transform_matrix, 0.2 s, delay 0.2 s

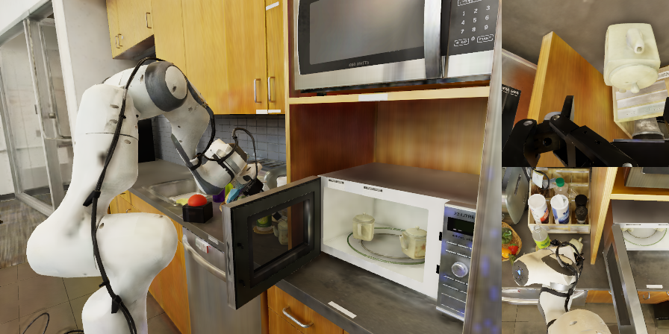R 648 86 117, 43 -51 -75, 75 66 -2, 86. Camera -231 -559 504, 74 65 -19, 65 -76 -4
matrix: -0.504 0.748 0.431 0.648 0.551 0.663 -0.506 0.086 -0.664 -0.018 -0.747 0.117; gripper: 0.086

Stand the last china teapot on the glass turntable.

matrix: -0.457 0.693 0.558 0.634 0.436 0.721 -0.538 0.109 -0.775 -0.003 -0.632 0.093
